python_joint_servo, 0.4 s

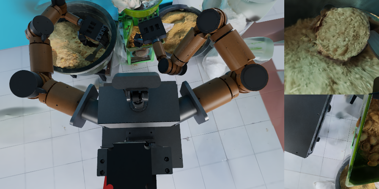R joints 14 97 140 103 26 -104 -45, 378 -32 668, 1 11 -99, -93 38 4, 32, tips -96 -78 145, -92 -109 148, -67 -125 145, -37 -90 43, -19 -109 35. L joints -14 61 -135 34 -34 96 112, 448 286 483, -5 8 -100, 14 -99 -8, 61, tips -94 72 151, -111 134 153, -86 153 151, -37 91 42, -18 109 35. Camera -221 -20 1591, 25 0 -97, -3 -100 -1
right.servo_j([0.243, 1.697, 2.446, 1.806, 0.445, -1.809, -0.781])
right.gripper.move(0.032)
right.move_thumb(-0.096, -0.078, 0.145)
right.move_index(-0.092, -0.109, 0.148)
right.move_middle(-0.067, -0.125, 0.145)
right.move_ring(-0.037, -0.090, 0.043)
right.move_little(-0.019, -0.109, 0.035)
left.servo_j([-0.240, 1.071, -2.363, 0.587, -0.589, 1.673, 1.962])
left.gripper.move(0.061)
left.move_thumb(-0.094, 0.072, 0.151)
left.move_index(-0.111, 0.134, 0.153)
left.move_middle(-0.086, 0.153, 0.151)
left.move_ring(-0.037, 0.091, 0.042)
left.move_little(-0.018, 0.109, 0.035)

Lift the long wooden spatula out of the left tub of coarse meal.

right.move_thumb(-0.096, -0.077, 0.146)
right.move_index(-0.091, -0.108, 0.147)
left.servo_j([-0.229, 1.076, -2.365, 0.580, -0.587, 1.675, 1.970])
left.gripper.move(0.060)
left.move_thumb(-0.094, 0.073, 0.150)
left.move_index(-0.111, 0.135, 0.153)
left.move_middle(-0.087, 0.153, 0.151)
left.move_little(-0.019, 0.109, 0.035)
